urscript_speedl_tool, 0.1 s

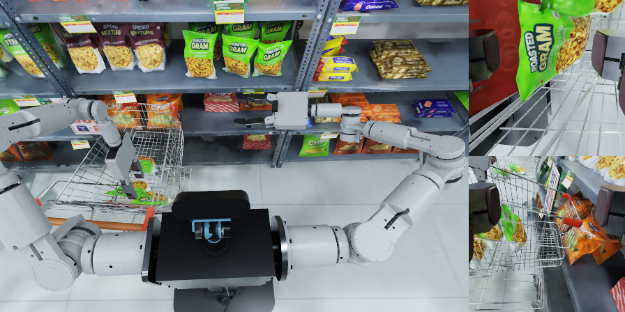R 31 847 724, -97 20 16, 14 -13 98, 101. L -430 1094 481, 0 99 -17, 5 17 98, 101. Camera 928, 1 86 51, 100 -1 0

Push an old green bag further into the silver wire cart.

speedl(in_tool([0.000, 0.000, 0.000, 0.00, 0.00, 0.00]), a=5) # right
rq_move(2) # right
speedl(in_tool([-0.125, 0.007, 0.031, -0.10, -0.12, -0.09]), a=5) # left
rq_move(3) # left
